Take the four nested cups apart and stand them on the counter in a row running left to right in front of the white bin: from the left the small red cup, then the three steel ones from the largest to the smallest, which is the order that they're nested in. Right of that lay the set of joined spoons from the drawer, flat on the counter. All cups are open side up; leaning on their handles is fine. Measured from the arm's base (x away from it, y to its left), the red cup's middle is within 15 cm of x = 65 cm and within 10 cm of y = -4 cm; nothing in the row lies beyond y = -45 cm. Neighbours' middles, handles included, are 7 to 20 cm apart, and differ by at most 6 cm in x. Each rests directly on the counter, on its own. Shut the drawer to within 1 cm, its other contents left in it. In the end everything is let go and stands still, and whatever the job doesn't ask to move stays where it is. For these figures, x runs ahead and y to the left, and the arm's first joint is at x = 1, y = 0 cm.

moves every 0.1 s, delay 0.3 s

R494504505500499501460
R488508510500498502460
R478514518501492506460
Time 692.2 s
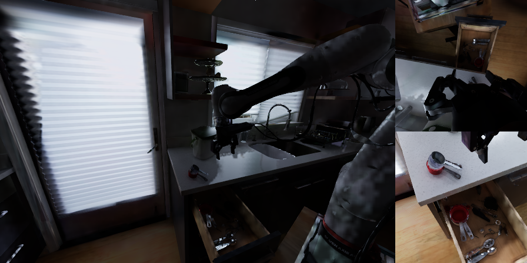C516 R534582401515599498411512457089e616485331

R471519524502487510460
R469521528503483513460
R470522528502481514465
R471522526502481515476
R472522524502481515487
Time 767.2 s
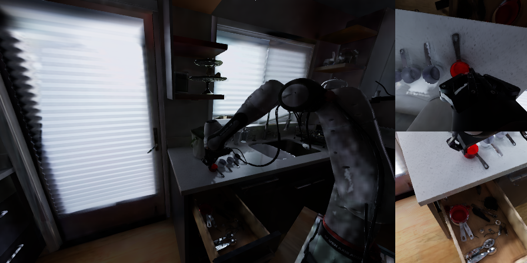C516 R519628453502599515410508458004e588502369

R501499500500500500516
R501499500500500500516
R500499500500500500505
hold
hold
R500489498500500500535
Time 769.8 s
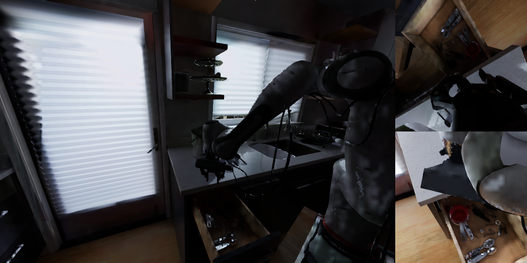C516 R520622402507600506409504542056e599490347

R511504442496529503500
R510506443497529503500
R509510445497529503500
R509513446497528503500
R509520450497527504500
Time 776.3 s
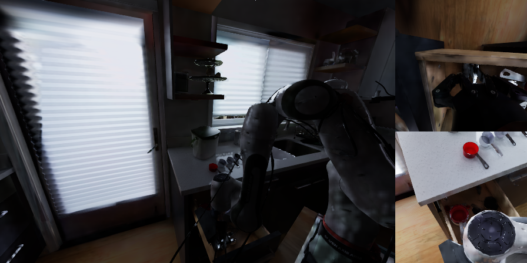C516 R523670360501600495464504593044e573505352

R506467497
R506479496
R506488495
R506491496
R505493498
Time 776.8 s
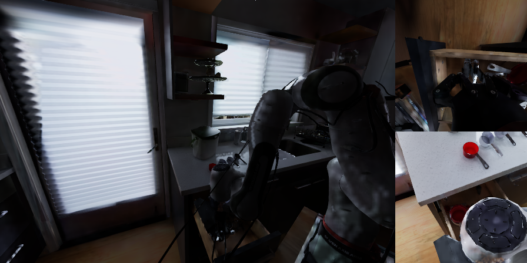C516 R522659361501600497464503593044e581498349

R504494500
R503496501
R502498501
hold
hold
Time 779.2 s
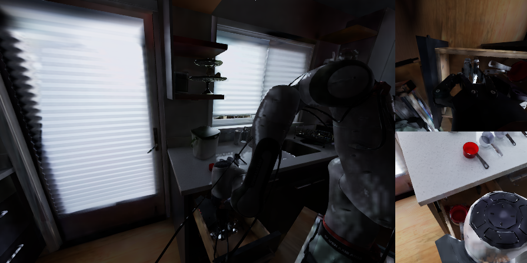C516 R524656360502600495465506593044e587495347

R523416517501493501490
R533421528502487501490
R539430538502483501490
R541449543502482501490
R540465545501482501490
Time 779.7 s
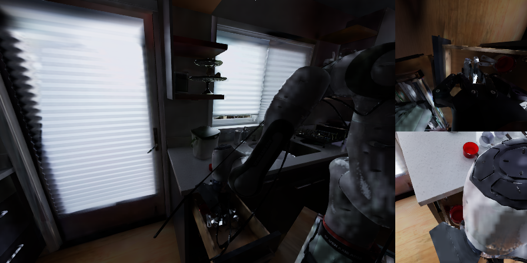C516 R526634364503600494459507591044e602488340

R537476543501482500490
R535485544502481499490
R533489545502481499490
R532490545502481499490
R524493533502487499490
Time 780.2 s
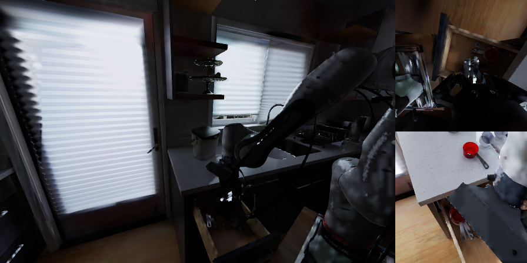C516 R538620380502600494440506579044e619485333

R524493534502487499490
R524494537502485499490
R527494544502483499490
R522494536502487499490
R522495538502487499490
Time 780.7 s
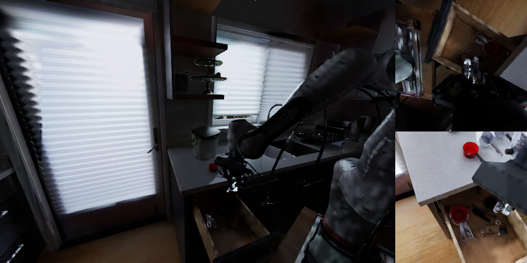C516 R546619391503600495427505568044e621485334

R522496540502485498490
R525497546502483498490
R520498538502488498490
R521500540502487498490
R522501542502485497490
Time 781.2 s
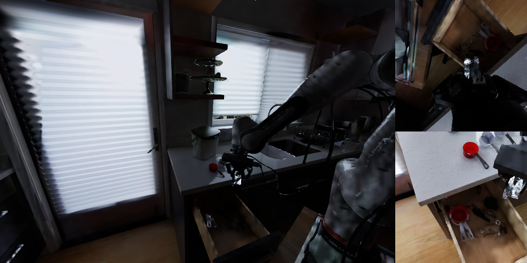C516 R553617402502600496416504554044e622485335

R524501548502483497490
R520501540502488497490
R521501542502487497490
R522501544502485497490
R525501549502483498490
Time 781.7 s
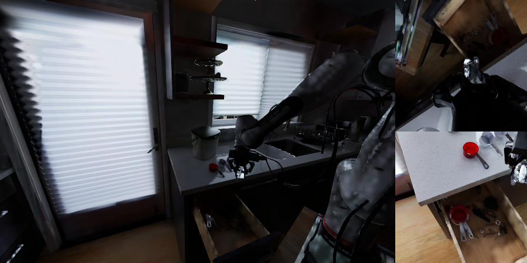C516 R561617416502600497407503537044e621485339

R521501540502488498490
R522502542502487498490
R522502544502486498490
R524502550502483498490
R519502541502488498490
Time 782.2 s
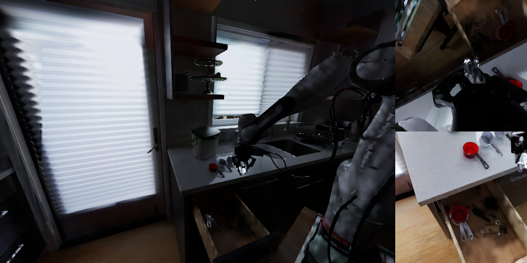C516 R568617427503600498402503521044e619486344

R520503543502487498490
R520503544502486498490
R523502549502484499490
R518502540502488499490
R519503542502488499490
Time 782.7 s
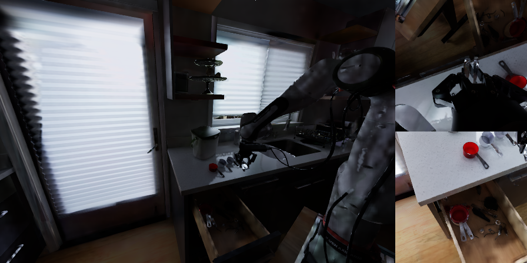C516 R575617440504600499400504503044e616487349

R520503544502486499490
R523503550501484499490
R519503541501489499490
R521503543501488499490
R521504544501486499490
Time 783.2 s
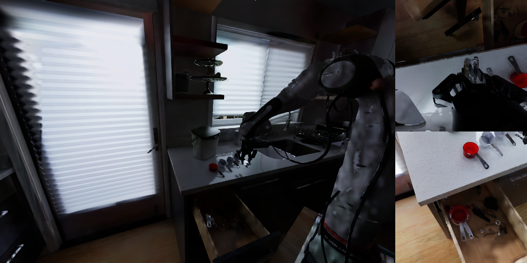C516 R581616451503600500401503487044e613488354

R524503548501484499490
R521503539501488498490
R522503540501488498490
R523503542500487498490
R525502547500484498490
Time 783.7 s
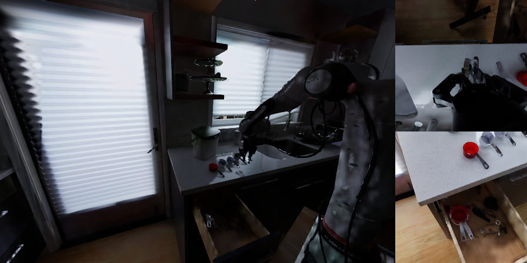C516 R588616464502600502405503470044e610491361

R521502538500488498490
R521505540500489498490
R521507541500489498490
R523508546500487499490
R520507539499490499490
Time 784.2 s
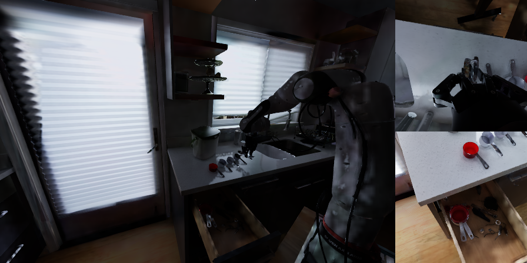C516 R596616477502600504411504454044e608495370

R521513540499492499490
R520518540499494498490
R519521541500494498490
R517521536500495499490
R513524528500497499490
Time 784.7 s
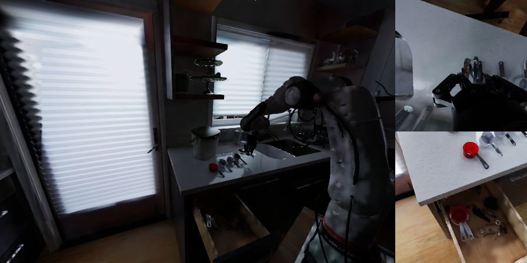C516 R603618488502600504417504444044e608500378

R509524520
R506523514
R504521512
R504518511
R505516512
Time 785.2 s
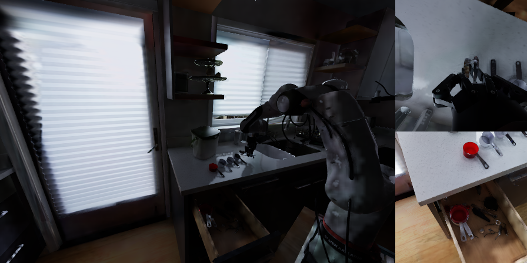C516 R607626496502600503420504440044e607507386

R506514512
R506514512
R506514512
R505513512
R505510511
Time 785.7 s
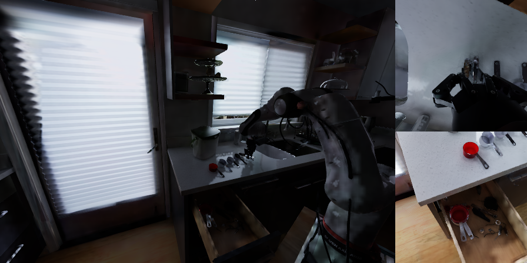C516 R607630497502600502420503440044e606510389

R505507510
R505505510
R505504510
R505504510
R504504508
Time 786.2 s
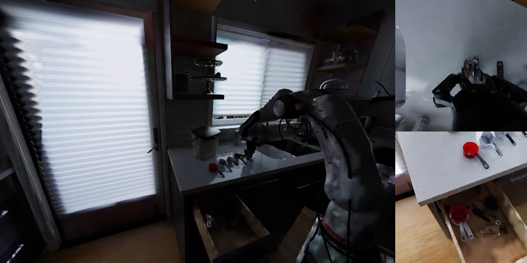C516 R607632497503600502420503440044e606511390

R503504505
R501502502
hold
hold
hold
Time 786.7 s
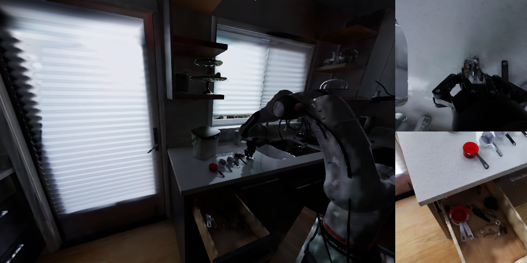C516 R609633500503600504420504440044e607512391

hold
R501500499499500499514
R501500499499500499512
R501500499499500499512
R501500499499500499506
hold
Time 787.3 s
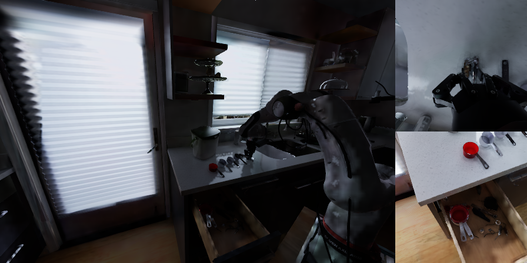C516 R608633500503600504420505440050e607512391

hold
hold
hold
hold
hold
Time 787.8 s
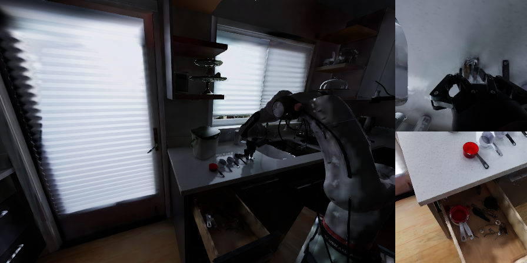C516 R608633500503600504420505440056e607512391

hold
hold
hold
R500489499
R500479499
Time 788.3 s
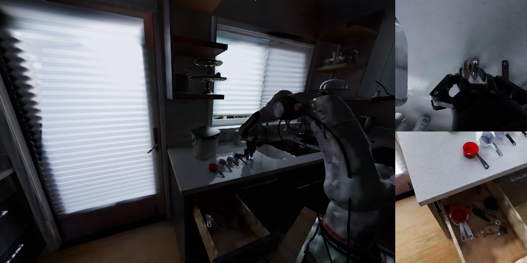C516 R608633500503600503420505440056e607512391

R494462489
R489448477
R483452463
R479463451
R477478442500502501500
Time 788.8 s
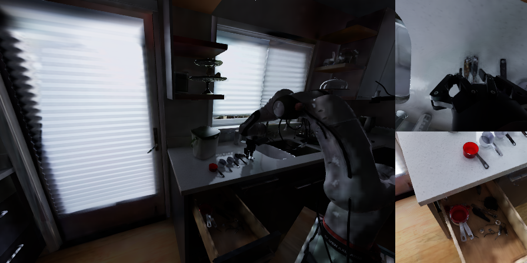C516 R608629500504600503420505440056e607511390

R484489449
R484495449
R484497451502502500500
R482498449503503500500
R484498457503502500500
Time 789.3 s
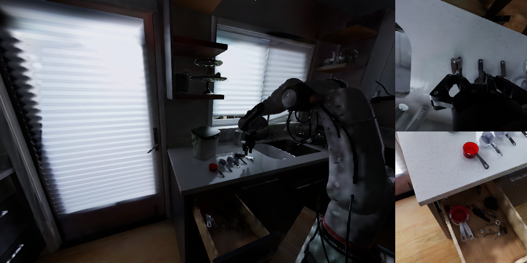C516 R599618487504600501420504441056e607500378

R483497455503502501500
R483497454504502501500
R481498451504503501500
R484498458504502501500
R482498456503502502500
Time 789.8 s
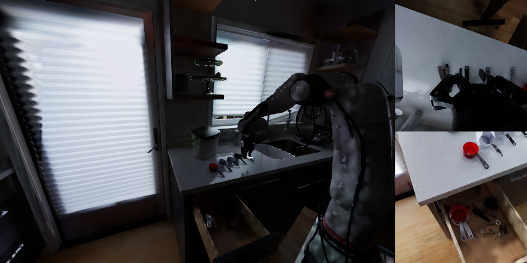C516 R593619473507600501418506443056e608495370

R481498455503502502500
R479498451503502502500
R481497459503502502500
R480497457504502502500
R480497456504502502500
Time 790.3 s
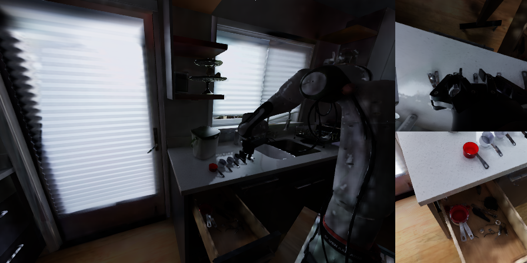C516 R586620460509600501417508446056e610491362

R478498451503502502500
R481498458503501502500
R481498458503502503500
R481498457503502503500
R479499452503502502500
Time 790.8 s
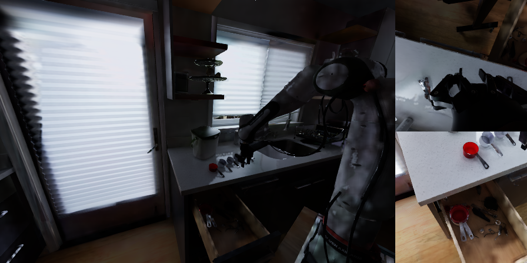C516 R579620446511599501415509448056e612488354

R482498460503502502500
R481498458503502502500
R481498456503502503500
R480499452503502502500
R484498459503501503500
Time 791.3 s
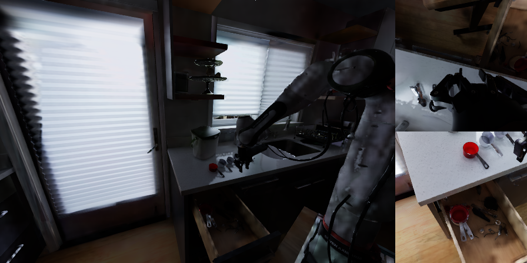C516 R572621433512599501414511450056e614487348

R484498458503501503500
R485499456503502503500
R483499452503502502500
R486499459503502502500
R487499458503502502500
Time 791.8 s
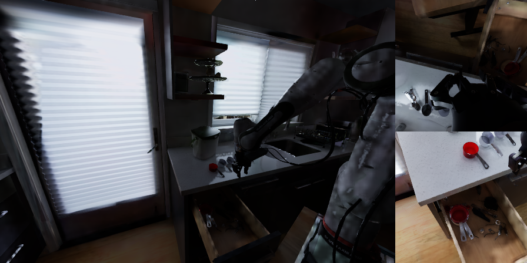C516 R565622419513599501413512452056e616486343

R488500456502502502500
R487500451502502502500
R490499458502502502500
R490499456501502502500
R491500454501503503500
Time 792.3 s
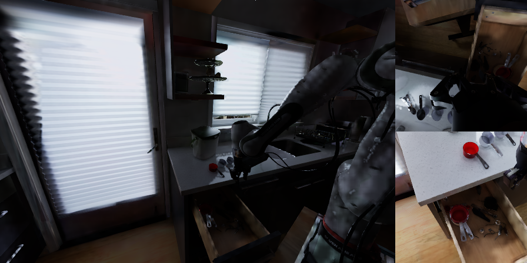C516 R559623405514599502412514455056e618485338

R491501448500503502500
R493500455500503503500
R494500453500503502500
R495500451500503502500
R495501446500504502500
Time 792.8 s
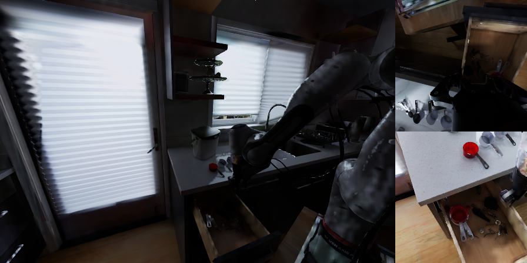C516 R554624391515599503411515457056e619485333

R498500454499503502500
R501500453499503502500
R503500452499504502500
R503501447500504501500
R504500455500503501500
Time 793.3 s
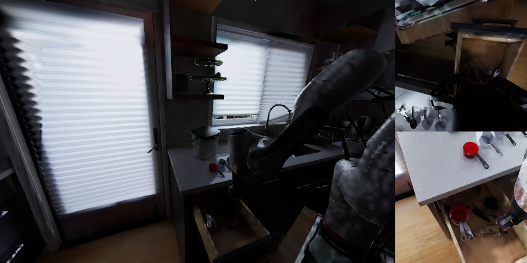C516 R551626377516599503410516459056e621485329

R506501454500503501500
R508501454500504501500
R509502449499504501500
R509501458500503501500
R509503457500503502500
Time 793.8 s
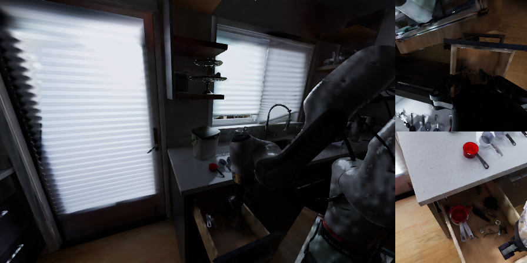C516 R550627361517598503409517462056e624485326

R510505456500503502500
R511507451500504501500
R509506460500503502500
R508511462500503502500
R508517463500503502500
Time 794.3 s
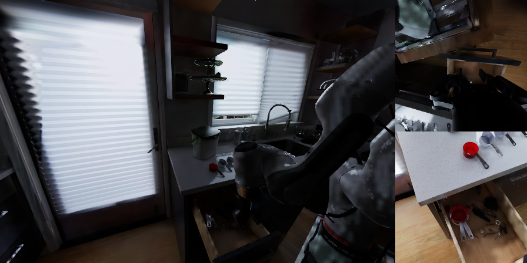C516 R552629346519598503409518464056e626485323

R507523459499503503500
R505522466499502503500
R505530471499502502500
R503537476499502502500
R503542478498502502500
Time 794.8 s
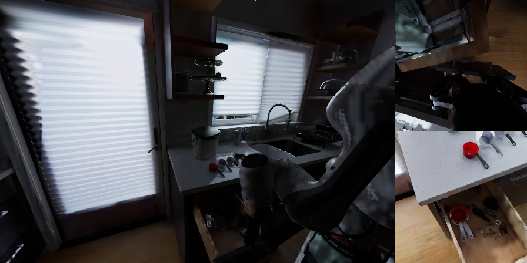C516 R554634332519598504408519466056e623485323

R503539482
R503536489
R501531495
R499527498
R498523498
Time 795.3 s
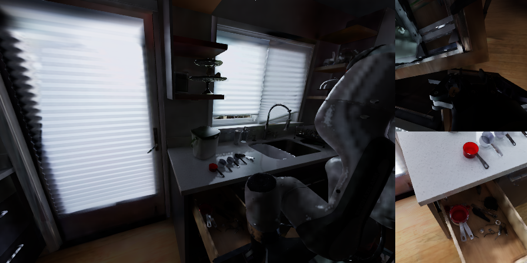C516 R555646325519598503408519466056e611486327

R497519497
R497516497
R497514498
R497512499
R497512500
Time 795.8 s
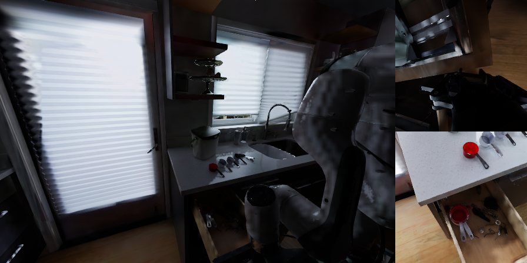C516 R555653325519598503408519466056e599488332

R497510499
R498508498
R498505497
R498502497
R498501497
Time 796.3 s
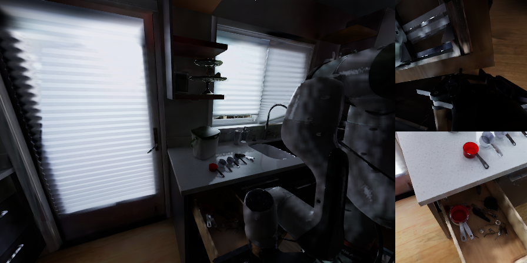C516 R555657325519598503408519466056e593490336

R498500498
R498500498
hold
R501500499
R503500499
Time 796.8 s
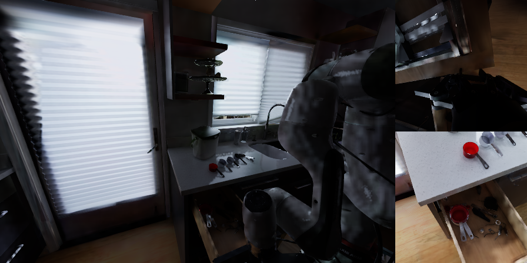C516 R554658325519598502407518467056e591491337

R503500500
R503500500
hold
hold
hold
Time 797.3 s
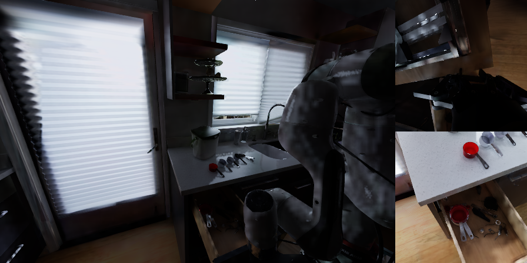C516 R555658324518598502407517467056e591491337

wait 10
R498499506
R496499511
R494499518
R492500522
R488500533500499500500
R484501541500498501500
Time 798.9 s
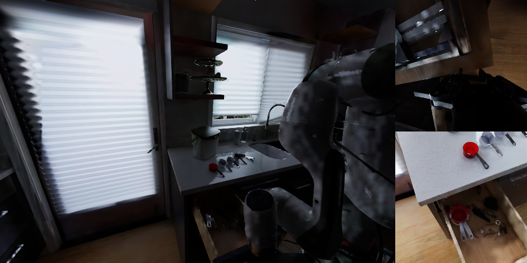C516 R554658326517599502407517468056e592491337

R481501550501498502500
R478501556502499503500
R478502554502499503500
R478503554502500503500
R477504553501499504500
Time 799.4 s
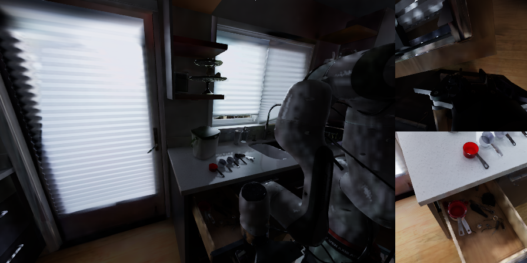C516 R550657337514599505407515467056e592491340

R479505549501499504500
R478505551501499504500
R477506553502499504500
R478506551502499503500
R477506554502499504500
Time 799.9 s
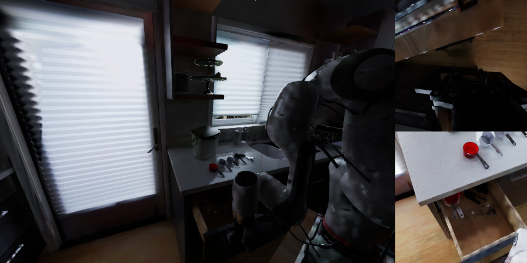C516 R545657353508599508406511468056e592492345

R476506555502499504500
R478507554502499504500
R477507556502499504500
R477507558503499504500
R478507556503499504500
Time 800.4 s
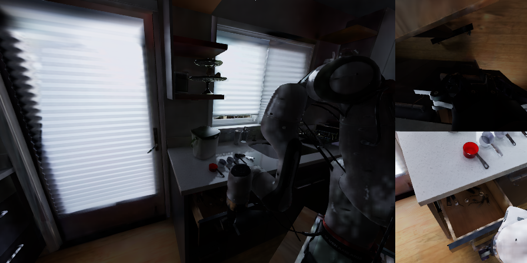C516 R539656369503599512406507468056e590493350

R477507558503498504500
R477507559503498504500
R478508557503498504500
R478508559502498503500
R479508558502498502500
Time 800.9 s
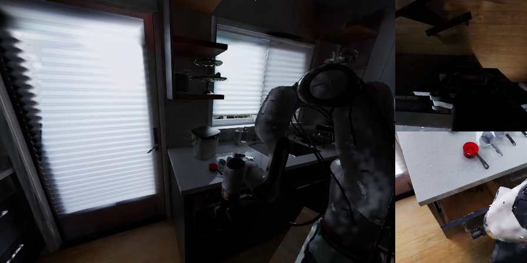C516 R533656384497599516405502468056e588496355

R480508555
R483508545
R486509538
R488510532
R491511528
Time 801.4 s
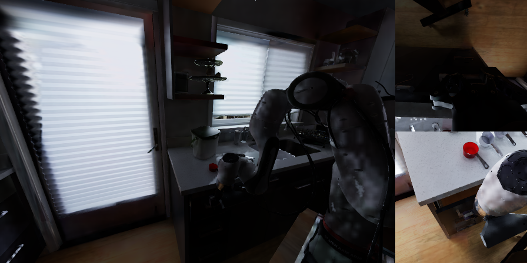C516 R528656398494598519406500467056e586499360

R492511525
R494511523
R495511521
R495511520
R496511520
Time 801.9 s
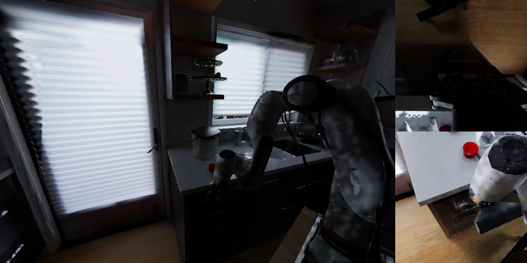C516 R524655406492598519406498467056e586501364

R496511520
R497511517
R498511514
R499511512
R499511510
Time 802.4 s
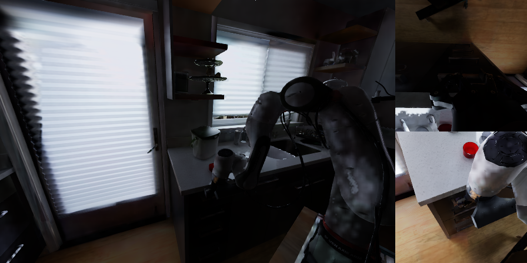C516 R523655410492598519406499467056e585502366

R500511509
R501510507
R502506504
R501502503
R501499502
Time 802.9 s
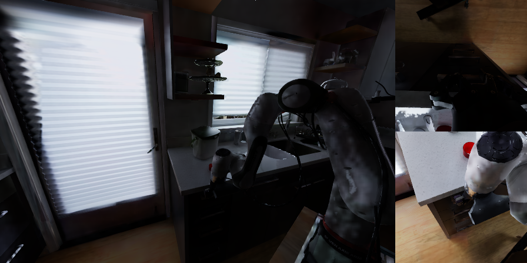C516 R522657412493598518406500467056e585503367

R501498502
R501498502
R503494499
R504490495
R507481486
R510472478
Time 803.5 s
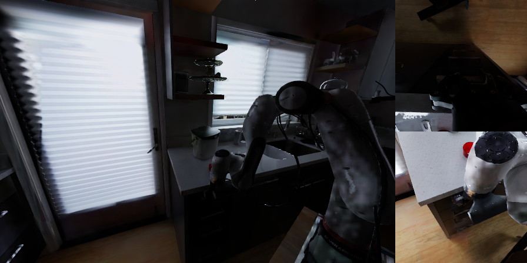C516 R522658413494598518406500467056e584504368

R514464470
R520460463
R521469467
R521479474
R518489482
